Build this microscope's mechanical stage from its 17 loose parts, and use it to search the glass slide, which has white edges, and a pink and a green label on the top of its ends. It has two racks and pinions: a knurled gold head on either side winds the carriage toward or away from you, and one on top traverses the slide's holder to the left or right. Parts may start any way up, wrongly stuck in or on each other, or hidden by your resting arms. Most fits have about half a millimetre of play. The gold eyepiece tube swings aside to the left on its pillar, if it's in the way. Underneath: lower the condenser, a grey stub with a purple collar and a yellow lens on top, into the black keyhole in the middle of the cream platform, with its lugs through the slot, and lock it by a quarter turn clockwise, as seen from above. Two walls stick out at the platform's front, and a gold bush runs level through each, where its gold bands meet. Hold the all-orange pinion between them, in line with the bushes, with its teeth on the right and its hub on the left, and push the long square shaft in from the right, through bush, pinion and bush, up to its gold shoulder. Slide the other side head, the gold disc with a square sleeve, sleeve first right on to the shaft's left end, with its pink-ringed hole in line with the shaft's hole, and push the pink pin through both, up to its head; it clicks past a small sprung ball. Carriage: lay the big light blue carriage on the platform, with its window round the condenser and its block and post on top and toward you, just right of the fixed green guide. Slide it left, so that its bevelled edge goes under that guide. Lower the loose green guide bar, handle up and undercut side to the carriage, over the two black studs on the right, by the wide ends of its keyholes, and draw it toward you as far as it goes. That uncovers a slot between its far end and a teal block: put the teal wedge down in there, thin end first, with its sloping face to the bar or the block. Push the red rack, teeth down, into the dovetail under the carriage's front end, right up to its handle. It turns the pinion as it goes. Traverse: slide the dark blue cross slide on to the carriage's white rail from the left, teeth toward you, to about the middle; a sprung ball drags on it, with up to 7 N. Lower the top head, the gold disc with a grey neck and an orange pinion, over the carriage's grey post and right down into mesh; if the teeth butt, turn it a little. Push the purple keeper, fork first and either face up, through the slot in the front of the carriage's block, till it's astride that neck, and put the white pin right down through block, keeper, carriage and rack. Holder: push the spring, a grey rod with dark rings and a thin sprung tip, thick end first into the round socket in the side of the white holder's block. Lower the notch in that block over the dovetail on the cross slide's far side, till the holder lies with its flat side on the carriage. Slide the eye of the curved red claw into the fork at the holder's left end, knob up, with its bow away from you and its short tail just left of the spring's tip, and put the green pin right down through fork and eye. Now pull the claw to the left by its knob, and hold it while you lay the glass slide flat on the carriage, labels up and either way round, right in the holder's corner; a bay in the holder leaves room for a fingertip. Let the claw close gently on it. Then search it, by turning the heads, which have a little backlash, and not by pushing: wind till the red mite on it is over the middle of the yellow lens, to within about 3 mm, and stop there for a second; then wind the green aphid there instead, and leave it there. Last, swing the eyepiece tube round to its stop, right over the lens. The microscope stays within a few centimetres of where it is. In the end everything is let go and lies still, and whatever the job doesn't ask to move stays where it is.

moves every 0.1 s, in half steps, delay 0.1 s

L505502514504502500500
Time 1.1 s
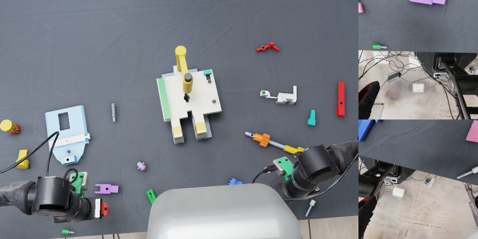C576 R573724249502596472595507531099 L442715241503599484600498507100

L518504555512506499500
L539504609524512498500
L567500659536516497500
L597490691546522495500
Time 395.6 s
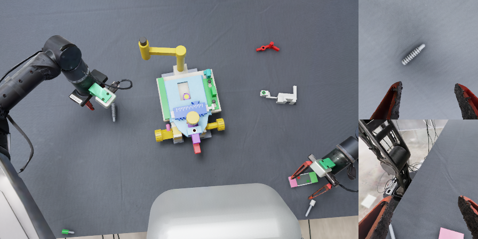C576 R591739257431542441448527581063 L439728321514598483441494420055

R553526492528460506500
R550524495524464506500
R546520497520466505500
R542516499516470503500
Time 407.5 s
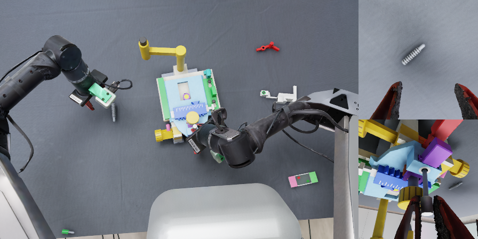C576 R511717300466586539424499435011 L439728321514598483441494420056

hold
hold
R500500496
R500502494
R498500494
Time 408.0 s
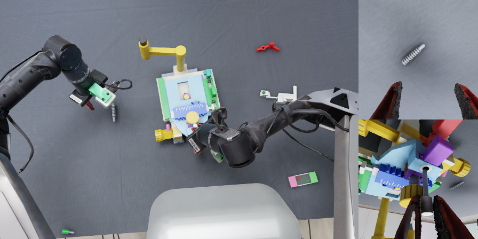C576 R511717300467586539423500436011 L439728321514598483441494420056

R500502496
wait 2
R500502498
R500504498
R500506498
R500508498
R500508500
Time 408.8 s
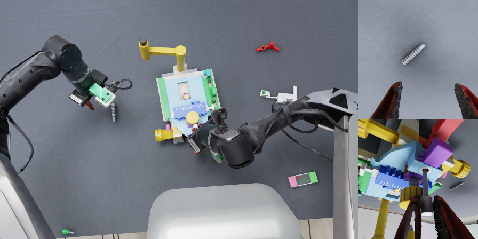C576 R511718300467586539423499436011 L439728321514598483441494420056

R500508502
R500508500
R500508500
R500506500
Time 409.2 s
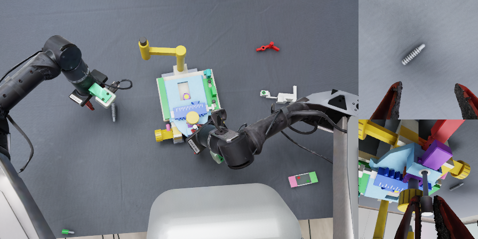C576 R511718300466586539423499436011 L439728321514598483441494420056

R500504500
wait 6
R500504502
R500506500
R502506500
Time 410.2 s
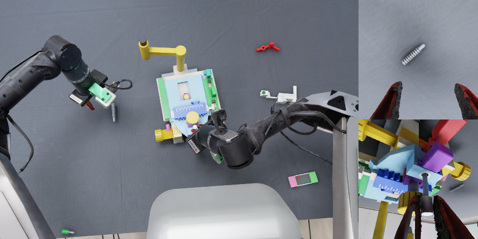C576 R511719300467586539423500436011 L439728321514598483441494420056

hold
hold
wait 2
R500510500500500500504
R500518500
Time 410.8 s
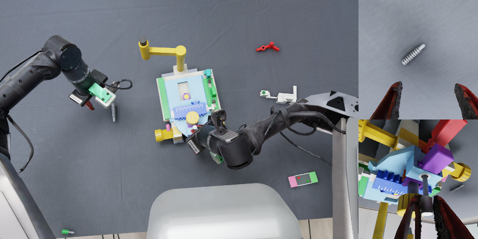C576 R511720300467586539423500436011 L439728321514598483441494420056

R500520500
R500518500
R500512500
R502506494
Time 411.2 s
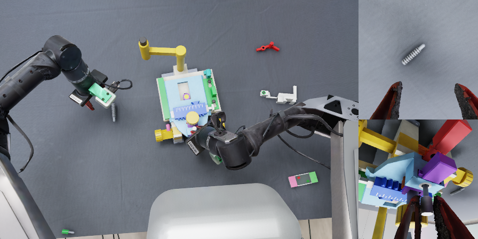C576 R511724300467586539423500436011 L439728321514598483441494420056

R503500490
R503500486
R501498484
R501500484
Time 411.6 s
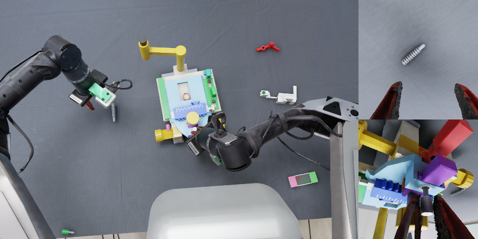C576 R511724299467585540423500436011 L439728321514598483441494420056

R501500484
R503500484
R501500484
R501500484
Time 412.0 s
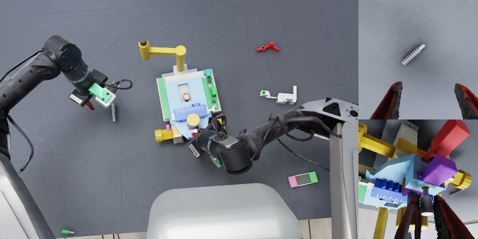C576 R512724298467585540423500436011 L439728321514598483441494420056

R501500484
R501500484
R501500486
R501500486
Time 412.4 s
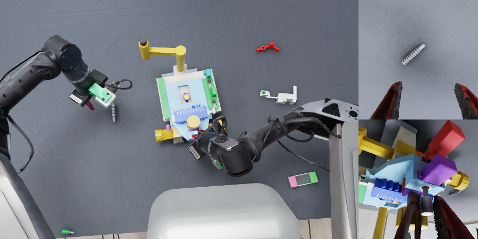C576 R512724297467585540423500436011 L439728321514598483441494420056

R501500486
R501502484
R501502484
R501500484
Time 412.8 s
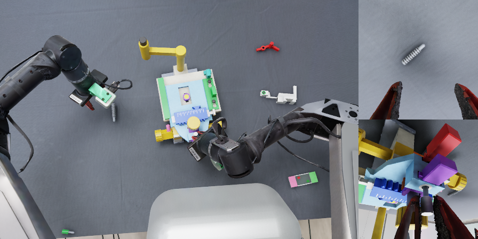C576 R512724295466585540424500436011 L439728321514598483441494420056

R501500484
R501500484
R501500486
R501500488
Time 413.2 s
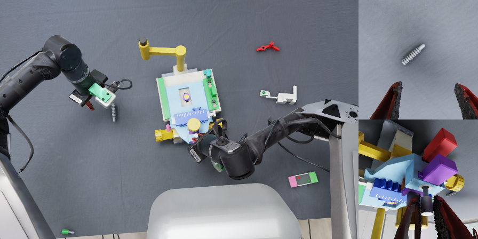C576 R512724295466585539424499435011 L439728321514598483441494420056

R501500490
R501500490
R501502492
R500502494
R500502496
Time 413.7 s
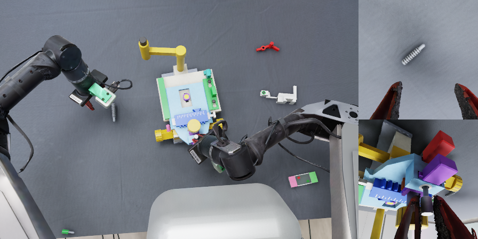C576 R512724294465585539424498435011 L439728321514598483441494420056

hold
hold
hold
hold
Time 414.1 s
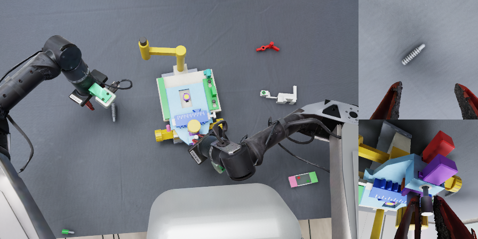C576 R512724294465586538424498435011 L439728321514598483441494420056

hold
R500504500500500500508
R500506500
R500506502
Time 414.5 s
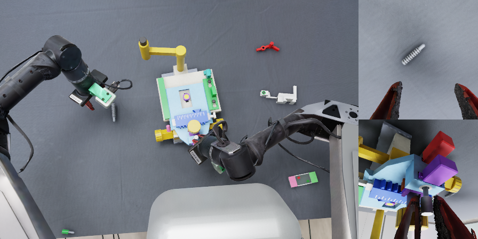C576 R512724293465586538424498435011 L439728321514598483441494420056

R500506504500498502500
R500508504
R500508504
R500508504
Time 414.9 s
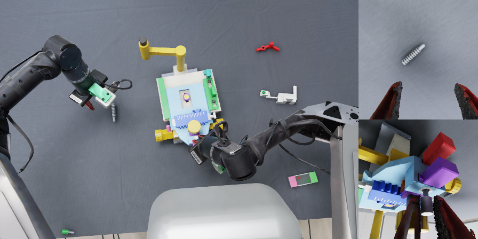C576 R512725293464585538424498435011 L439728321514598483441494420056

R500508502
R500510502
R500510502
R500512504
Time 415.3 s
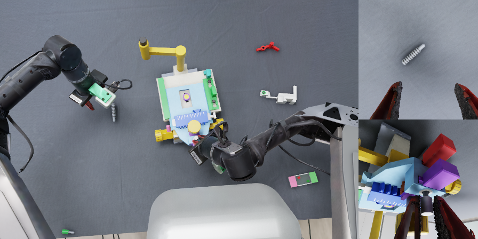C576 R512725293464585538425498434011 L439728321514598483441494420056

R500512504
R500510504
R500506504
R500504504
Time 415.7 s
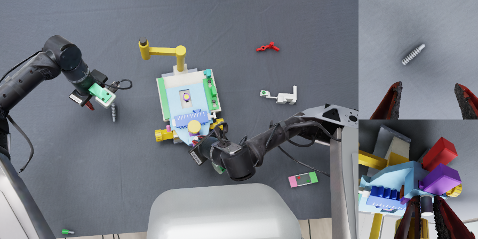C576 R512727293464585538425497434011 L439728321514598483441494420056

R500502504
R500502504
R500502504
R500502504
R500502504
R500502504
hold
R500502502498502500540
R500502502498502500540
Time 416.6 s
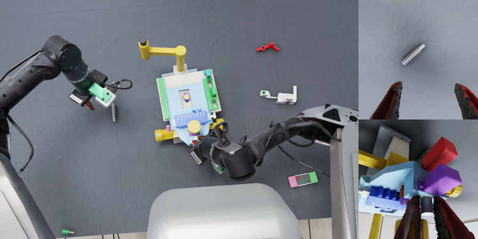C576 R512727293464586537425497434018 L439728321514598483441494420056

R502496504502500500530
R504498504502500498511
R502498502
hold
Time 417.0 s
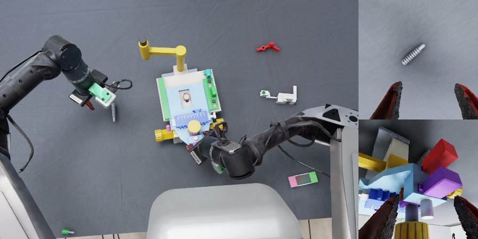C576 R512728294464586537425497434055 L439728321514598483441494420056

R498496502
R500496502
R504488496
R507478490
R509470489500500502500
R511470489
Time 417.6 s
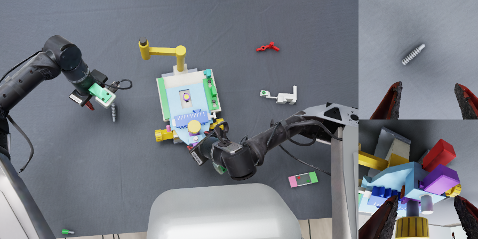C576 R513726293464586536425497434055 L439728321514598483441494420056

R513470491500498502500
R513470491
R513470491
R507480492
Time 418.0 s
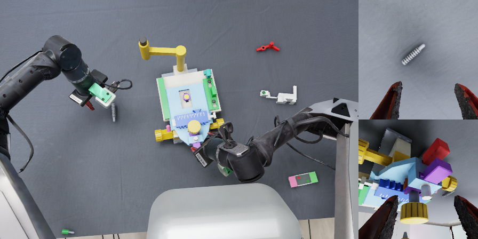C576 R515720291464586536425496434055 L439728321514598483441494420056

R502492496
hold
hold
hold
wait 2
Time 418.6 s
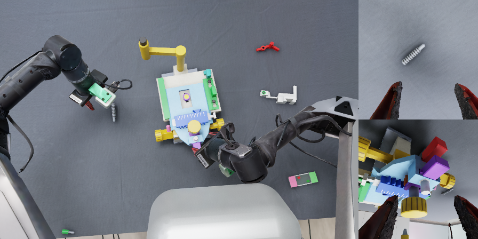C576 R516719290463586536425496434055 L439728321514598483441494420056

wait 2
R512496507494510500500
R539488521480534497500
R557474538474552492500
R549470542480546493500
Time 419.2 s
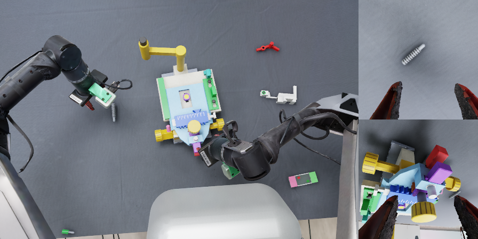C576 R521718291470590531416491447055 L439728321514598483441494420056

R522480526494520498500
R505494510
hold
hold
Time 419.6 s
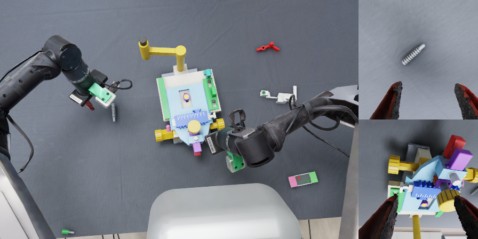C576 R526715295477592531409490460055 L439728321514598483441494420056

hold
R504504506496506502500
R515516519488520501500
R535532541480542501500
R558546558472562502500
R579556570464578503500
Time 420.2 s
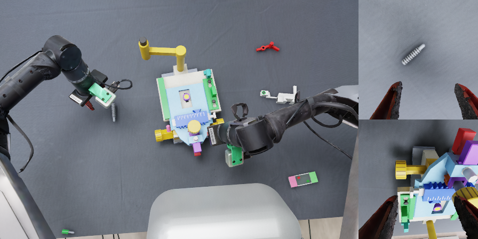C576 R529719299481595525403486480055 L439728321514598483441494420056

R599560577459592507500
R617562582459602509500
R633562581461610509500
R645558578463614509500
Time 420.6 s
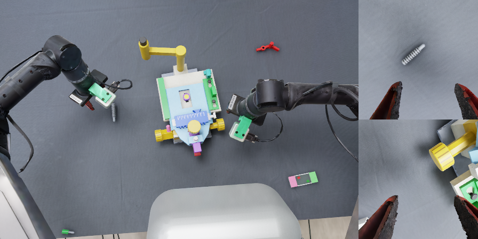C576 R551732316484599505419484556055 L439728321514598483441494420056

R651552571467612512500
R654544563473606512500
R649536552479596511500
R633528541485582507500
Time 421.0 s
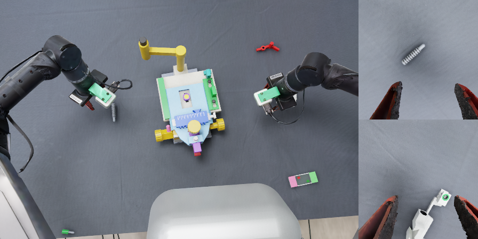C576 R575740327477597499472494596055 L439728321514598483441494420056

R604520527490562505500
R565512515494536504500
R528504506498514502500
R504502500
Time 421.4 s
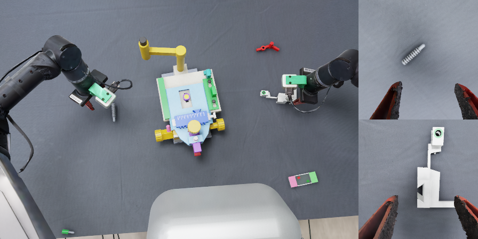C576 R593743332474596502509500600055 L439728321514598483441494420056

hold
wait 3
R490526501
R478572502500498500500
R472588498498496500500
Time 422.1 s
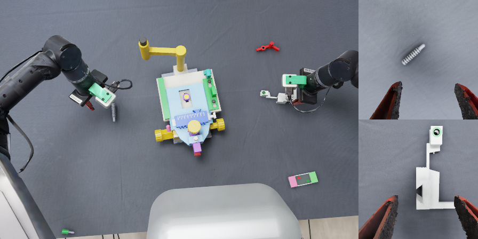C576 R592746333473596503510500599055 L439728321514598483441494420056

R478554492496494500500
R490516499
R500498506
R504498504
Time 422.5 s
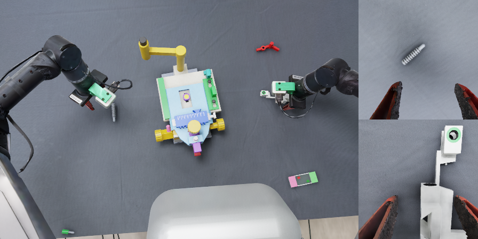C576 R588756331473596501508502600055 L439728321514598483441494420056

R504496504
R504496504
R502498504
hold
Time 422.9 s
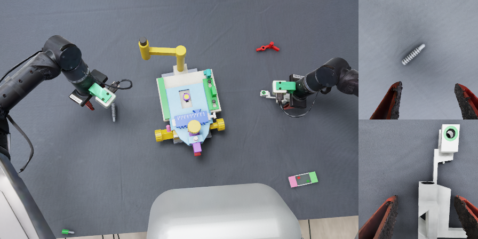C576 R589755332473596501508501600055 L439728321514598483441494420056

hold
hold
R500500500500500500460
R500500500500500500460
R500500500500500500460
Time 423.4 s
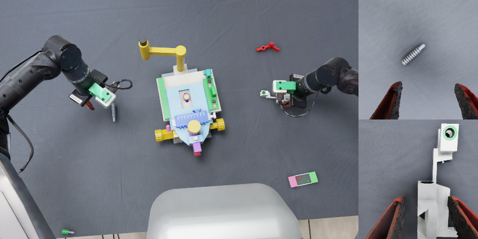C576 R589755332473596501508501600031 L439728321514598483441494420056

R500500500500500500478
R500500500500500500483
R500500500500500500483
R500500500500500500483
R500488500
R500476500
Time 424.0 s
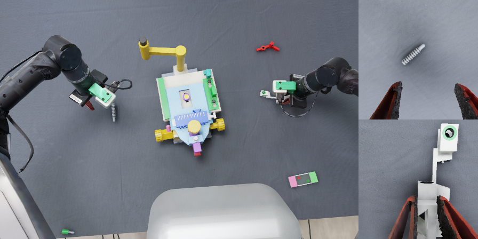C576 R589755332473596501508501600018 L439728321514598483441494420056

R500466502
R500466500
R498466498
R498476498
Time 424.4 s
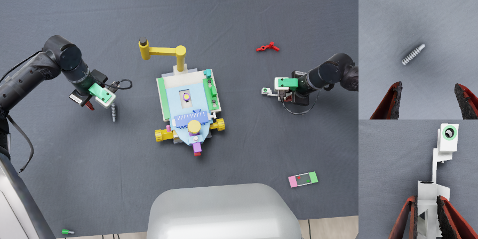C576 R589749333474596501508501600018 L439728321514598483441494420056

R498488498
R500496496
R498498496
R498498496
R498498496
hold
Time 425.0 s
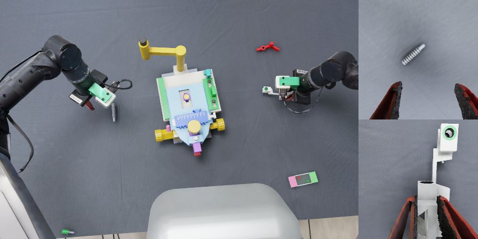C576 R589748333473596501508501600018 L439728321514598483441494420056

hold
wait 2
L498506500502506502500
L492526499510518505500
L488552497521536510500
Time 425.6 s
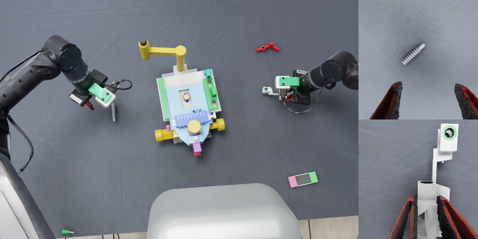C576 R589748332473596501508501600018 L439728321512598484438495421056

L491572489527552512500
L495580484531560512500
L505574480533564512500
L516562475533566510500
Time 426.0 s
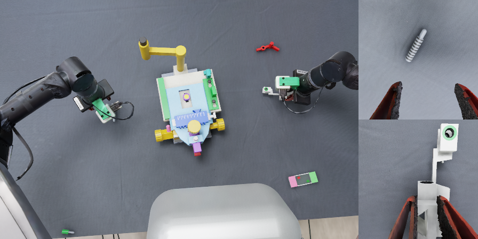C576 R589748332473596501508501600018 L438740322501600505413503450056

L526546474530560506500
L526532474522546504500
L517520479514528501500
L507512486506512500500
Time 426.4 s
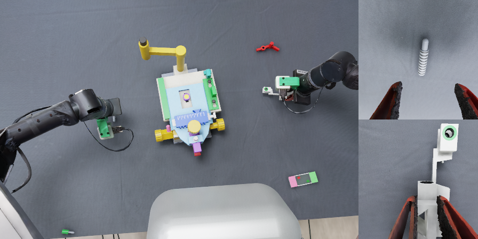C576 R589748332473596501508501600018 L442747320502597525401505487056

L499506492
L500504496
L500504496
L500502496
L502502496
L500502498
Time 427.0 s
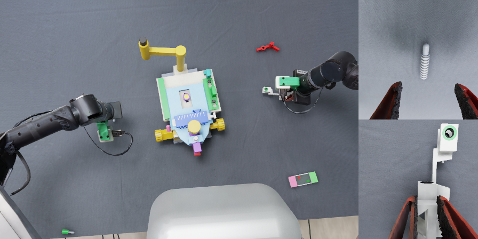C576 R589748332473596501508501600018 L443748319502596526401505490056

hold
hold
L502512500500500500467
L502520502500500500467
L504526500498500500480
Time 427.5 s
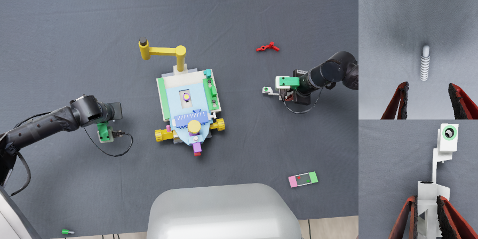C576 R589748332473596501508501600018 L442749318502596526401505490035

L502524502
L506520502
L506518502
L504518502
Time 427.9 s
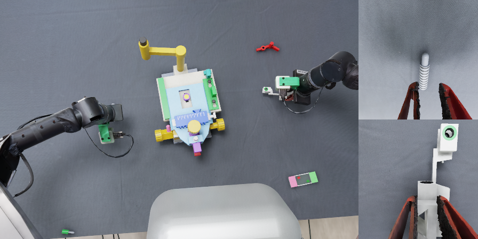C576 R589748332473596501508501600018 L442753318502597526401505490024

L504516502500498498500
L504514502
L502512504
L502510504
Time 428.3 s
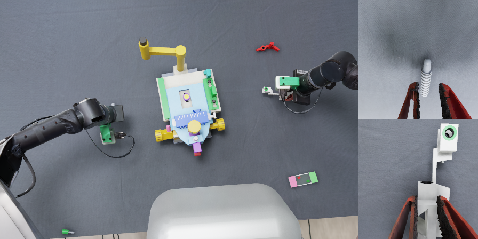C576 R589748332473596501508501600018 L443756319503597526401506490024

L502510504
L502510504
L502510504
L502508504
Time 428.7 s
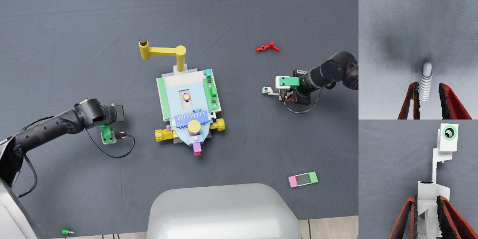C576 R589748332473596501508501600018 L443757319503597526401506489024

L502506504
L502506504
L502506504
L502508502
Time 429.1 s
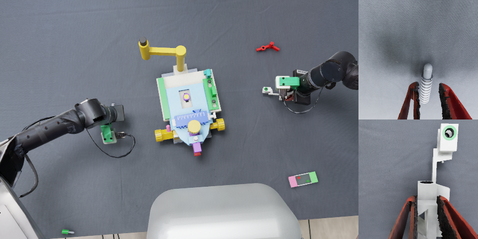C576 R589748332473596501508501600018 L443758319503597526401506489024

L502506504
L502506504
L502506504
L502506502
